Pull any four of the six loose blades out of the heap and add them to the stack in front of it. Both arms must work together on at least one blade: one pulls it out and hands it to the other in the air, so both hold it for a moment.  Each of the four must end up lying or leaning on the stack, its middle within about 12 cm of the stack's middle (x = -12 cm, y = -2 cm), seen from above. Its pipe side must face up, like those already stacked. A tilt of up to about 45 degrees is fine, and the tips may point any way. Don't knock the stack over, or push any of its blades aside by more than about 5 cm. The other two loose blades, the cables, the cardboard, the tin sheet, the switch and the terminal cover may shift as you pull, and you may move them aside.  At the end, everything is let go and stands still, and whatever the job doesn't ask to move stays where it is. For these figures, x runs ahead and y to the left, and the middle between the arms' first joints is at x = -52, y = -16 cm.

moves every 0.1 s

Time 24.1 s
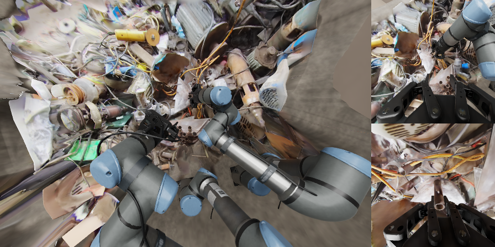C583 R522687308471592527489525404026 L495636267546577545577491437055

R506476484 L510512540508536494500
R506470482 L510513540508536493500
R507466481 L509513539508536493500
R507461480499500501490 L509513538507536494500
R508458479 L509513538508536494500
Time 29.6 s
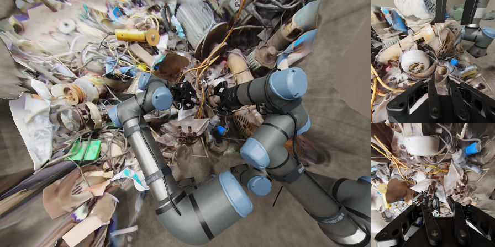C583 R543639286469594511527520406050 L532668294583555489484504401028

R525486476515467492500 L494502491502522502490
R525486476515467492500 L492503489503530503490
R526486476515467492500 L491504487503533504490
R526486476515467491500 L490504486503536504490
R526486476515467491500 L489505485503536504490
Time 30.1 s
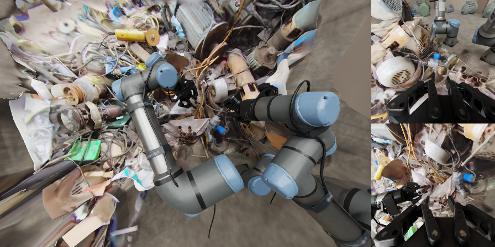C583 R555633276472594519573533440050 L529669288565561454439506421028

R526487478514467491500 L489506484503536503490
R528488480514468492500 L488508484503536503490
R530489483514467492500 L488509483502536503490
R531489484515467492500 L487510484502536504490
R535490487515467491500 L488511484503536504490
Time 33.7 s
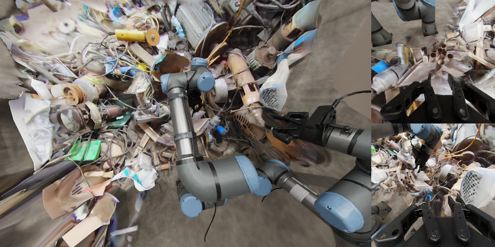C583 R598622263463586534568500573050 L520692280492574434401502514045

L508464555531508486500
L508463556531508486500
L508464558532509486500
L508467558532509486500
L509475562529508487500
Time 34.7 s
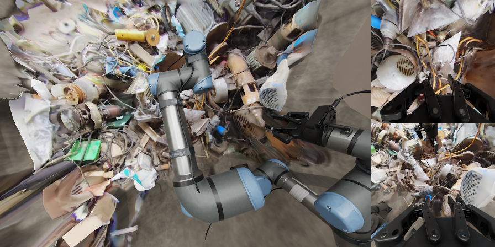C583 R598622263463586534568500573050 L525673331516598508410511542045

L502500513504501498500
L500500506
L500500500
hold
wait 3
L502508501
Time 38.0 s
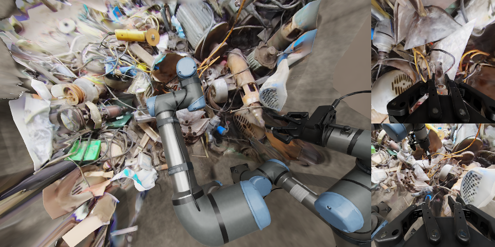C583 R598622263463586534568500573050 L521684316517598509410512543027

L490462474
L492461472
L499465469502489500490
L503470468503477500490
L510477463504466500490
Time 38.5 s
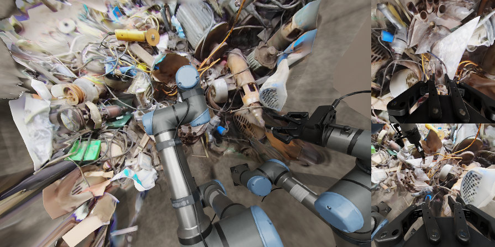C583 R598622263463586534568500573050 L520669302515598514404511526027

L513479461504464500490
L520488460504463498490
L523494463505463497490
L528504466506464496490
L530508468507464496490
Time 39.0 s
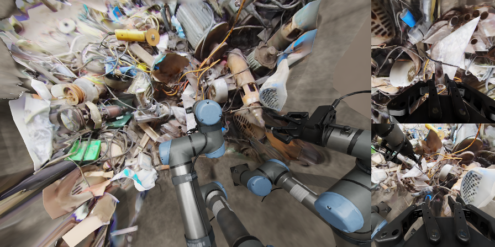C583 R598622263463586534568500573050 L530667285506596528406515470027

L529511473506468496490
L525510477505471497490
L518507485504480498490
L513504489503486498490
L505500495502494499490
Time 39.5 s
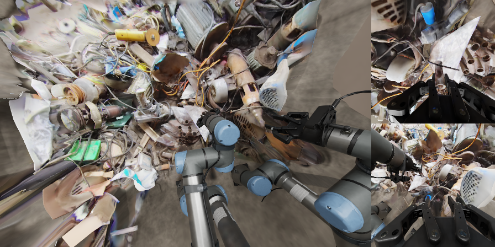C583 R598622263463586534568500573050 L540671277499594535423521439026

L502499498
hold
hold
hold
L500508499502499501490
L499517498504497502490
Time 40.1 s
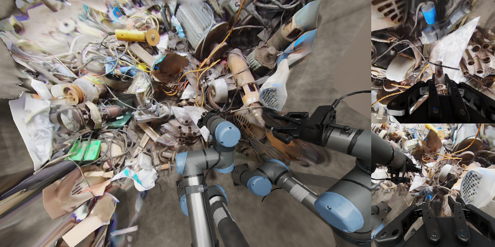C583 R598622263463586534568500573050 L540673276497593536424522438026

L498531495506494503490
L498535495507492503490
L498536494506493503490
L498529496505495502490
L498522497503497501490
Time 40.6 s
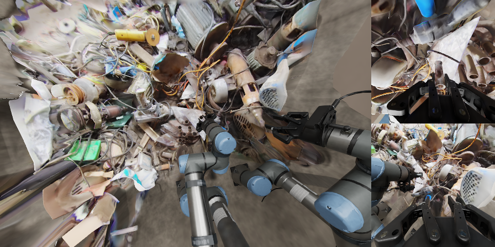C583 R598622263463586534568500573050 L539687274490589544429525433026

L498518498
L498516499
L498516499
L498511499
L499506498
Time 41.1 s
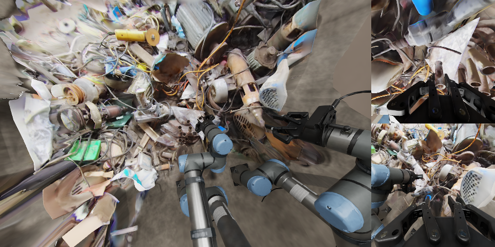C583 R598622263463586534568500573050 L539692274489588545430526433027

L498504498
L498504498
L498504498
L498504498
L498504498
L498504498
L499503498499500500519
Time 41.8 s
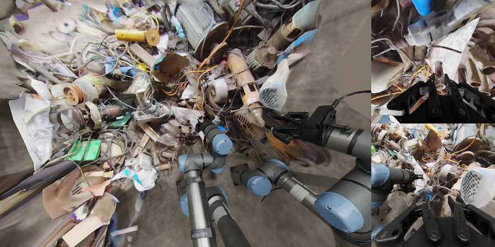C583 R598622263463586534568500573050 L539692274489588546430526434026

L499502497499500500519
L499502497499500501519
L499501498499500501514
hold
hold
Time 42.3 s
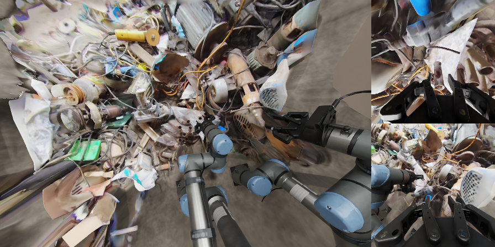C583 R598622263463586534568500573050 L538693274489589545430525433046

L501492495
L502484491
L502468490
L502460491499502500500
L498453511495507500500
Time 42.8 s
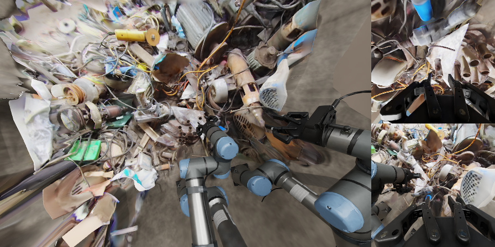C583 R598622263463586534568500573050 L539681271490589544429524434046

L495455530492513500500
L492463554490515500500
L493472562489515500500
L494487570490513500500
L496497572491512500500
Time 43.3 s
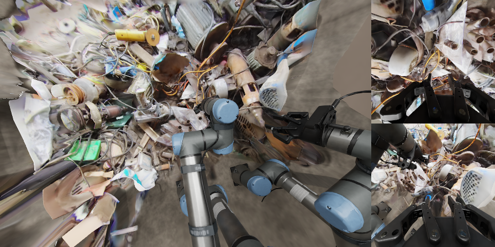C583 R598622263463586534568500573050 L536668296498595531416515449046

L497505573493511500500
L497505574492511500500
L498507573492511500500
L499508574492511500500
L500513572494510500500
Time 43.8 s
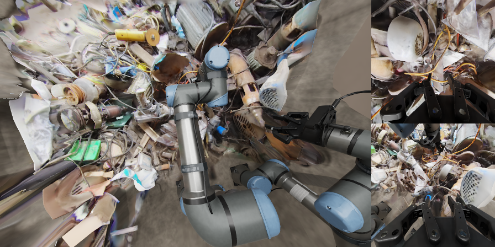C583 R598622263463586534568500573050 L533670330503598519408510462046

L500516572495508500500
L501518562496506500500
L502518555496505500500
L502513537497503500500
L501510527498502500500
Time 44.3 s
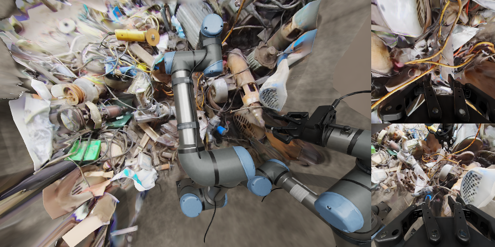C583 R598622263463586534568500573050 L533676355505599514405509470046

L501505512
L501503505
L501502499
hold
hold
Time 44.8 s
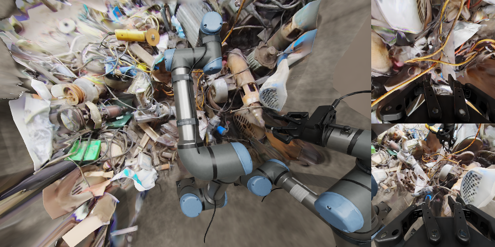C583 R598622263463586534568500573050 L533677357505599513405508470046

hold
hold
L502507500
L503515501
L505525502
L505530503500500499500
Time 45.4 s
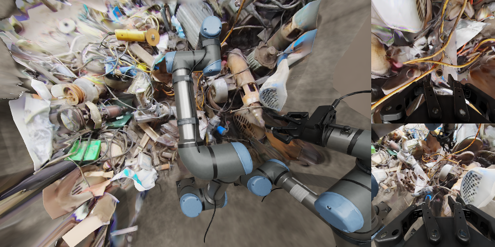C583 R598622263463586534568500573050 L534683358505599513405509470046

L504530503
L502527503
L501521502
L501517502
L501511501
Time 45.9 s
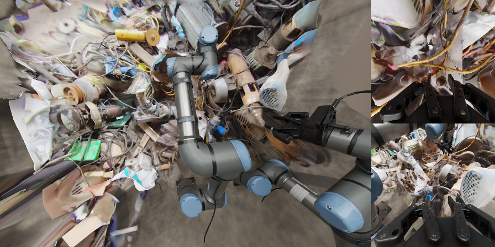C583 R598622263463586534568500573050 L535693359505599514405509470046

L500508501
L500505500500500500460
L500504500500500500460
L500503500500500500460
L500501500500500500469
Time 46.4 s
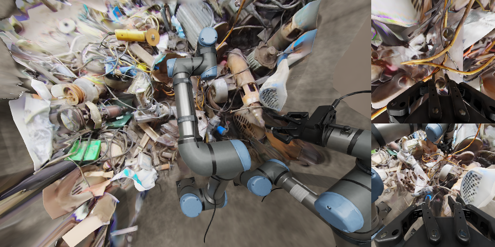C583 R598622263463586534568500573050 L535694359505599514405509470027

L500501500499500500473
L500501500499500500473
L500492500503500501473
L499484500508500501490
L498472502512500502490
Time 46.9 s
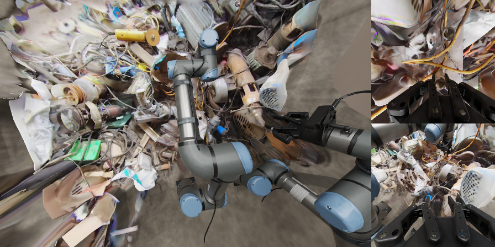C583 R598622263463586534568500573050 L535692359504598518405510471027

L498465503514500502490
L497461506517500504490
L499460507519500504490
L499454511523500505490
L499450513525500504490
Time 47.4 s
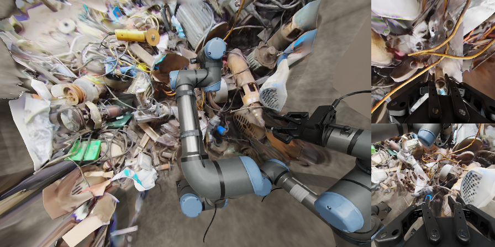C583 R598622263463586534568500573050 L534675362498589546404511474027

L499442514520500503490
L498440513512500502490
L497437510504500501490
L496436506
L495446492497501500490
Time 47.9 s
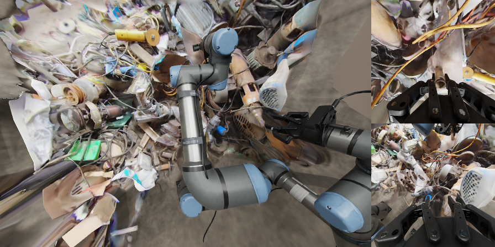C583 R598622263463586534568500573050 L533650366496582557404512476027

L494456480496502499490
L493474458496505499490
L492482445499507499490
L489494431499510499490
L488495430500511498490
